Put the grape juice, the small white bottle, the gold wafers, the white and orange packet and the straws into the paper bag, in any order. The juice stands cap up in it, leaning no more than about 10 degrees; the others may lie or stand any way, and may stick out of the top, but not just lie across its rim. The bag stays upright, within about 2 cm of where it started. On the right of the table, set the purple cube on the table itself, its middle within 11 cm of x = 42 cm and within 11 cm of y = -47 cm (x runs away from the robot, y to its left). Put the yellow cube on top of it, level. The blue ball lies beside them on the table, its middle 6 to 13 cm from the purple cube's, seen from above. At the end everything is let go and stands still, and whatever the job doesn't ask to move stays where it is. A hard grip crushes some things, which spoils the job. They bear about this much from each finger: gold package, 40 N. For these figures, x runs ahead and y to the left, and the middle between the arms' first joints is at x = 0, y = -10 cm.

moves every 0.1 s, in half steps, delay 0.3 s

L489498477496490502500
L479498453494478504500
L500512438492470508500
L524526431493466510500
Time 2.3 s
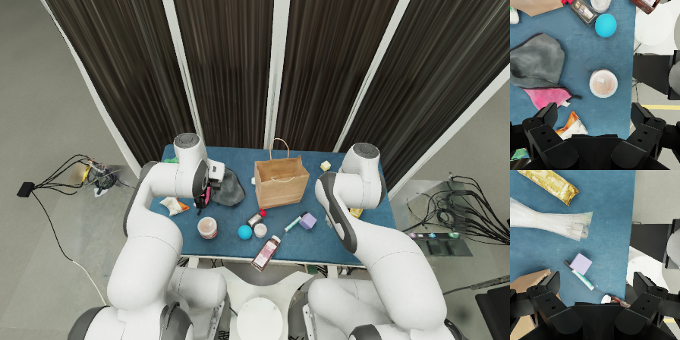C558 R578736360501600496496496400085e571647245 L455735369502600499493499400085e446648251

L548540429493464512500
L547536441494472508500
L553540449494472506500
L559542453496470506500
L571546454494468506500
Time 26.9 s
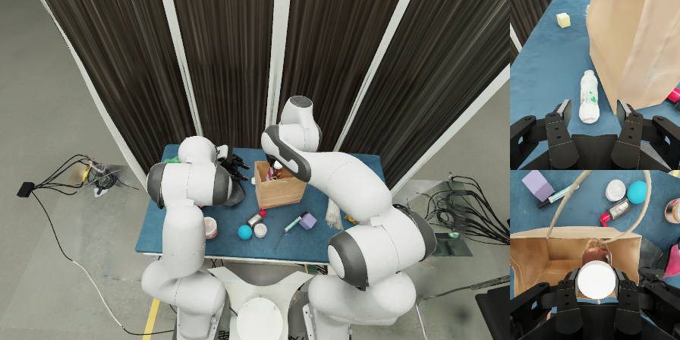C558 R524736404486599497403486480038e566642295 L494782424579561497497500400053e458661341

R482612507 L502514508
R480612505 L502506506
R480608505
R480604505 L500492500
R484584505 L500492500
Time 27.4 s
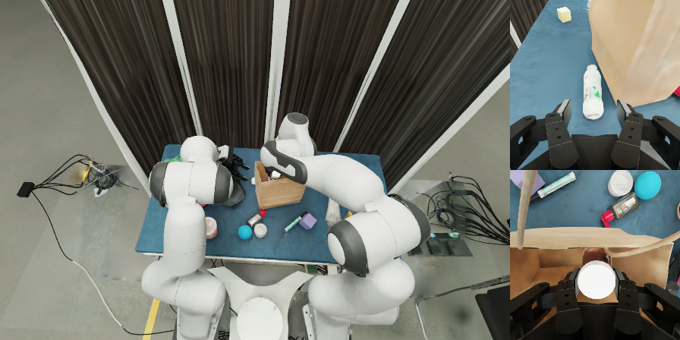C558 R522754403485599497403485479038e567643303 L494785426578562497496500400053e459662343

R486564507 L500492498
R490544507 L502492498
R492530508 L502492496
R494522508 L502494496
R496518506 L502494496
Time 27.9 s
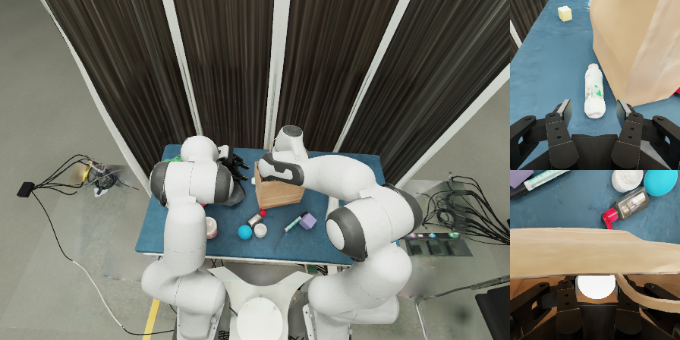C558 R520768403485599496404484478038e568646310 L493785426578562497497500400053e459663343

R496518506502502496516 L502494496
R496520506502502496516 L502494494
R496520506502502496516 L502494494
R494518504502502498512 L502496494
R496518502 L500496494
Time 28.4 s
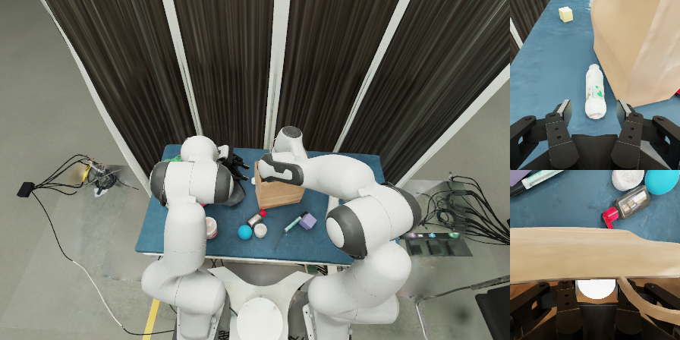C558 R520768403485599496404485478041e568646311 L493785426578562498497500400053e459663343

R500516500 L500498494
R506482500 L500500494
R510448499
R510434501
R514408499
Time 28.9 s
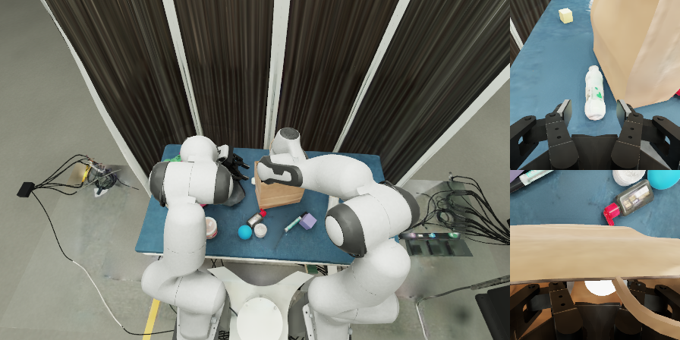C558 R519770404486599497403486479053e568647311 L494784426579562498497500400053e459662343

R518390495
R520376491
R515392487
R515392485
R515394483496496504500
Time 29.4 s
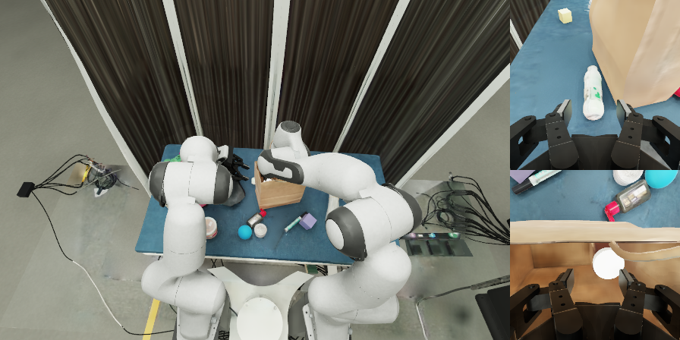C558 R521759407488599498403488480053e567645308 L494784425579562497497500400053e458662342

R517390483496494506500
R513404485496494506500
R533414488496480508524
R554424491495468510524
R554438491495468512524
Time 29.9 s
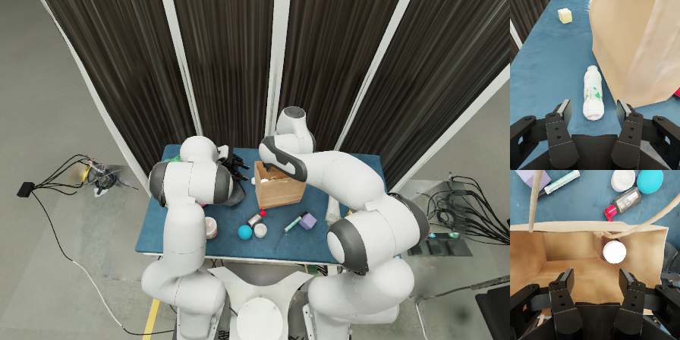C558 R524742407489599498403489480054e567643301 L494784425579562498497500400053e458662342

R568454494493462514512
R574466494493456516500
R553474489495462514500
R558482493495458518500
R560488495493454520500
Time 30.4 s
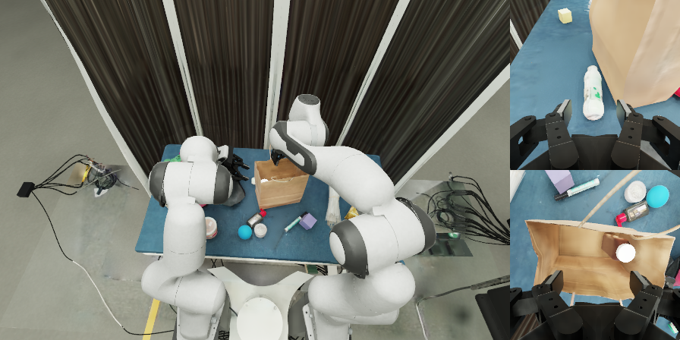C558 R536736409488599494408486464078e569642299 L494784425579562498497500400053e458662342

R544490495493460518500
R552496501493458520500
R554500505493454522500
R540498502495462520500
R548500503495458522500
